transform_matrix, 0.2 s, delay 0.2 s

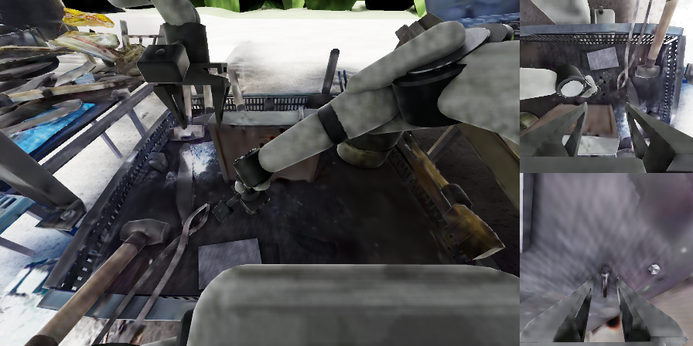R 386 88 481, 13 -7 -99, 78 62 6, 38. L 353 167 802, -27 0 -96, 0 100 0, 60. Base. Camera 66 60 977, 68 1 -73, 1 -100 -1
right matrix: -0.614 0.779 0.130 0.386 0.778 0.625 -0.068 0.088 -0.134 0.059 -0.989 0.481; gripper: 0.038
left matrix: -0.963 0.003 -0.268 0.353 0.003 1.000 -0.001 0.167 0.268 -0.002 -0.963 0.802; gripper: 0.060
base: 0.000 0.000 0.000

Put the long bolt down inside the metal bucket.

right matrix: -0.612 0.780 0.133 0.387 0.779 0.623 -0.071 0.088 -0.138 0.060 -0.989 0.479
left matrix: -0.964 0.001 -0.267 0.353 0.002 1.000 -0.001 0.167 0.267 -0.002 -0.964 0.802
